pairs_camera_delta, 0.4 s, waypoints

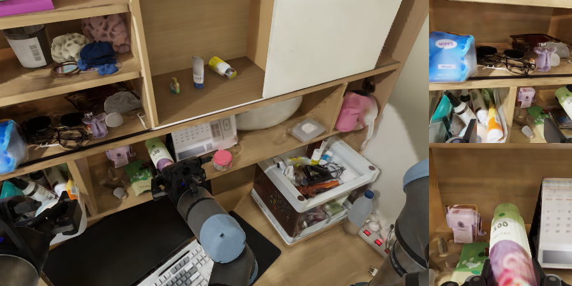R -122 70 774, -46 -34 82, 87 -34 35, 46. L -294 101 504, -24 -36 90, 96 -22 17, 73. Camera 1109, 0 -75 -66

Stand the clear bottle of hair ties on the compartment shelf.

R: position x=+20 y=+31 z=-73 rotation rx=+24.6 ry=-19.6 rz=-1.7 grip=-40 | L: position x=+120 y=-25 z=+58 rotation rx=-9.3 ry=+20.4 rz=-16.1 grip=-5
